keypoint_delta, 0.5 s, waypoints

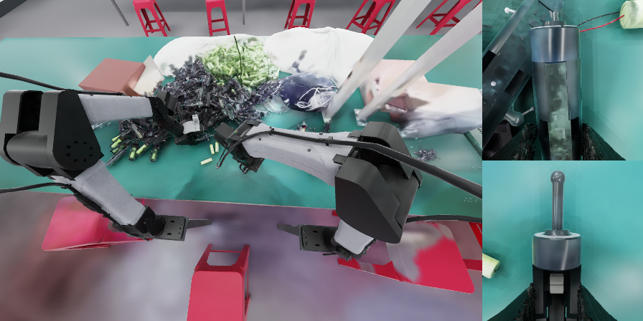R 25 520 216, 16 96 21, 82 -2 -57, 25. L -242 549 342, 35 93 6, 20 -1 -98, 31. Camera 563, -3 92 39, 100 3 0

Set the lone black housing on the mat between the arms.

R485480471472493504437497550 L500500500499500504501500495
